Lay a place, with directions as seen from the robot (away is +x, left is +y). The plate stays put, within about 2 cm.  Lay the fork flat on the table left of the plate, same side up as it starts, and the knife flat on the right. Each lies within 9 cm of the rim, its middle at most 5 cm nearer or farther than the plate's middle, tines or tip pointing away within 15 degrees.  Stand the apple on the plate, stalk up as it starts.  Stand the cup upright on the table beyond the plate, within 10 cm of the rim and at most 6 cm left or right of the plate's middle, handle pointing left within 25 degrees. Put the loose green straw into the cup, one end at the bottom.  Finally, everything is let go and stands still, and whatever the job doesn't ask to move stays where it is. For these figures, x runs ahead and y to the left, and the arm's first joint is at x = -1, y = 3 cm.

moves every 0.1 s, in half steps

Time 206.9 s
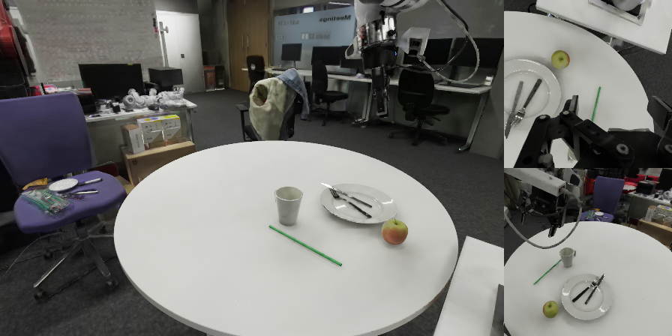C525 R581544415509592462452471417088e630456337

R481518508504510499500
R460536515508520502500
R440552521513530501492
R426564523514536500492
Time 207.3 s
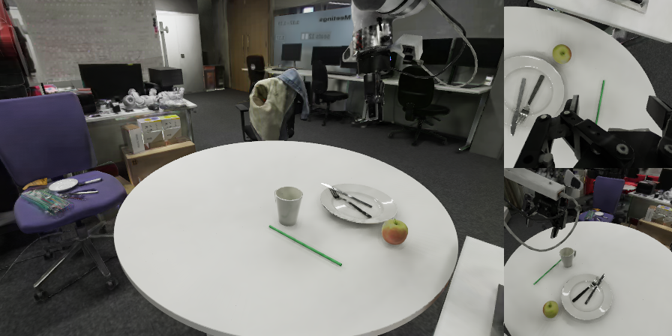C525 R577548417506594466446474420083e628456338

R420566525514538500489
R417566524516540499500
R420566525516540499491
R420564525516540499495
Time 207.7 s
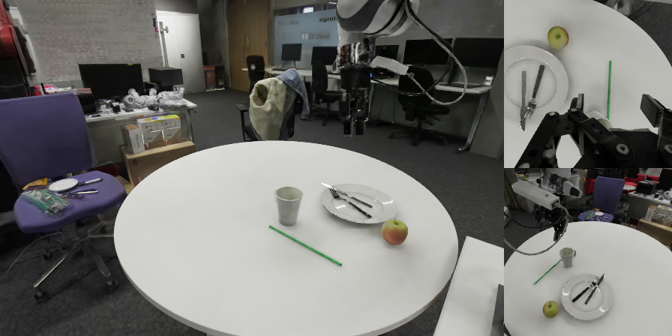C525 R566558421502596473432481429072e624457341

R423564525515542497492
R421564526515542497500
R421564526514542496493
R421566526514542496500
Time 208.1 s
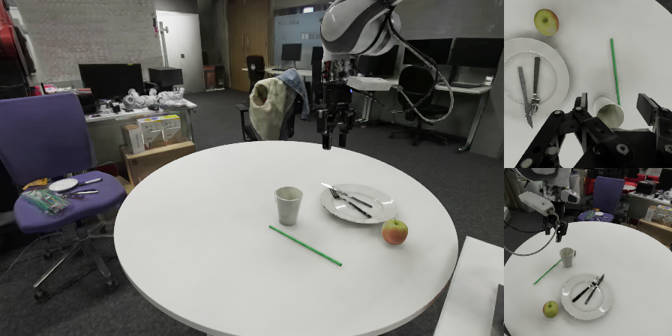C525 R557566425500598480421488440066e619458344

R421566526514542496491
R421566529514542496495
R420564532513542494492
R420562535512542492500
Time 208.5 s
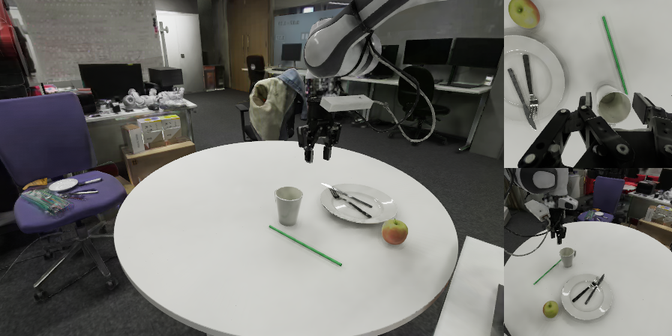C525 R546578428500599488410495458055e611461349

R418560539513542491493
R417562541512542489500
R418564543514542488491
R420564546514540486495
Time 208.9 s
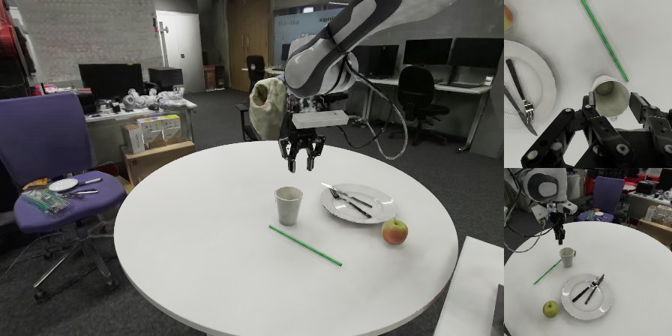C525 R535586431502600493403500477047e602466353

R443546541511528488500
R446542539511526488500
R454538538509526489500
R455534537509526489500
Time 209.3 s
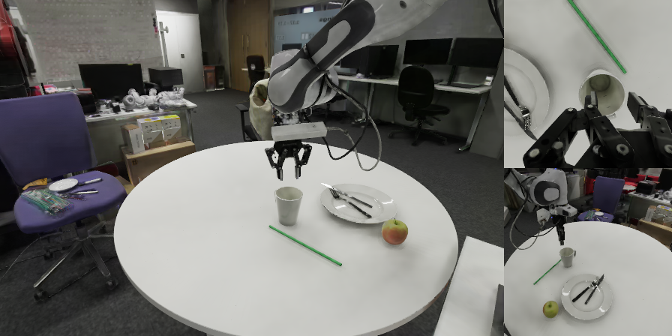C525 R528593433505600495401505488045e594471357

R466526532509520492500
R471524532508516490492
R476518528508514490492
R477516527506514491494
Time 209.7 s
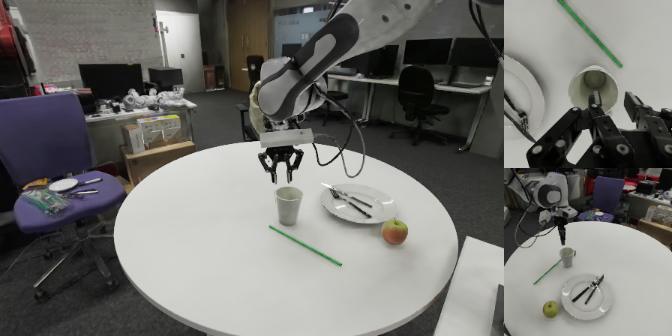C525 R523597436507600497400507498036e589475359

R480514523506512491500
R483512521504512492500
R486512519503512491500
R488510518503510491500
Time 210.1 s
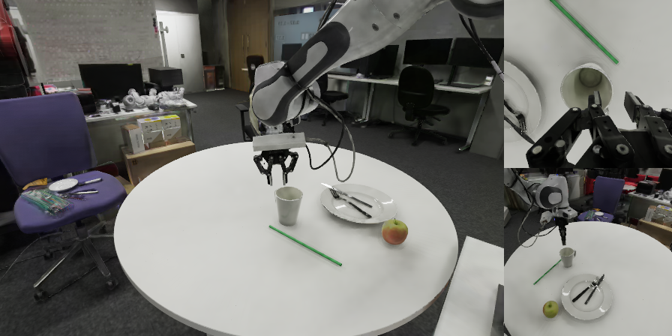C525 R520600437508600498400508503037e586478360

R488510518503510491500
R491506516503508491500
R496502512502506492500
R501498512502504492500
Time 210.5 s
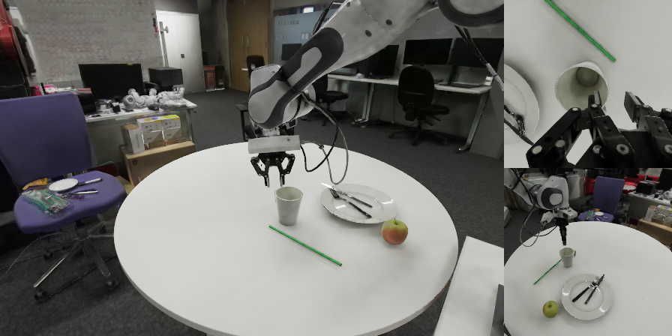C525 R518601438509600499401509506037e584480361

R504496509502504492500
R506496508502502492500
R504496507500502493500
R502496506
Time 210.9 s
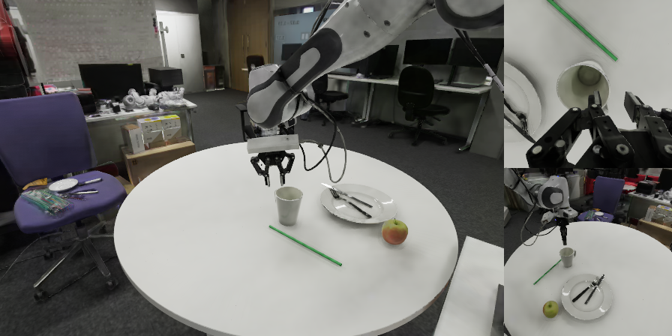C525 R518601439511599499401511507037e583481361

R501498504
R501500504
hold
hold
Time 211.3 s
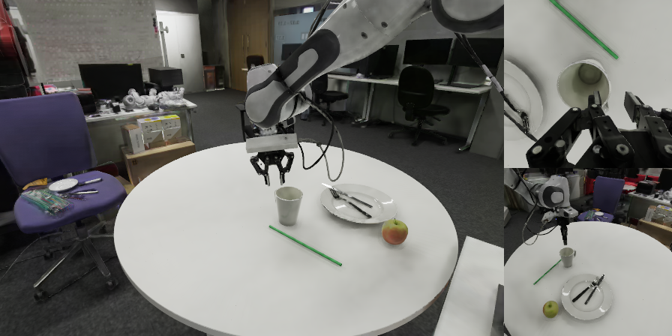C525 R518601439513599499401513507037e582482361

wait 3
R502520499
R503540501
R503542501
R501548502
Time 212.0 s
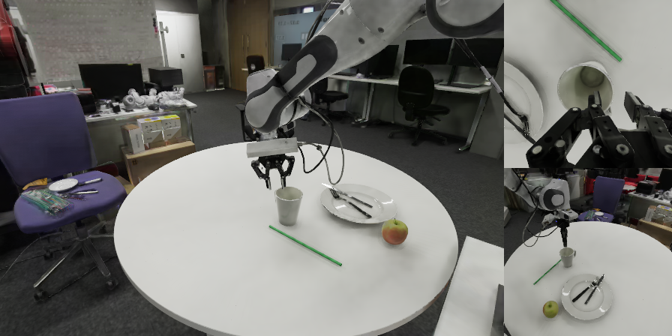C525 R519604439514599498401514507037e582483362

R498546504
R496544505503500505500
R496540505504500507500
R495534503503500508500
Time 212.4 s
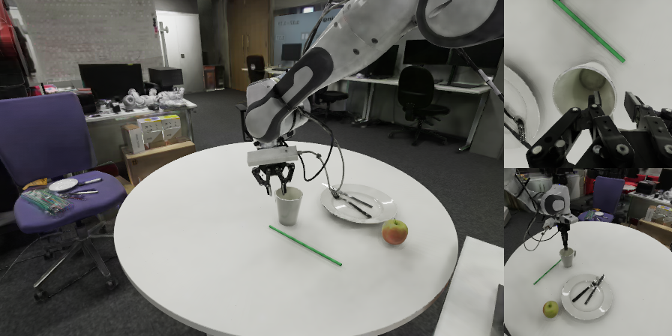C525 R520610439515599499401515507037e580486363

R497530502502500506500
R497526499502500506500
R497522499500502507500
R497522499500502507500
